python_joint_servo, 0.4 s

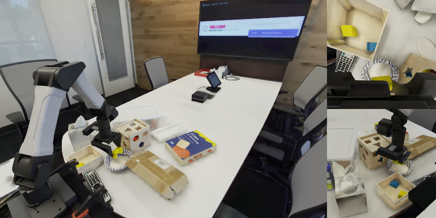R joints 23 125 64 -27 -3 -85, 333 106 82, 1 7 -100, 95 31 3, 61. Camera -10 -493 640, 70 56 -45, 62 -79 -2
arm.servo_j([0.405, 2.190, 1.120, -0.467, -0.061, -1.478])
arm.gripper.move(0.061)

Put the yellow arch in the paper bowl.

arm.servo_j([0.398, 2.185, 1.112, -0.466, -0.082, -1.504])
arm.gripper.move(0.040)
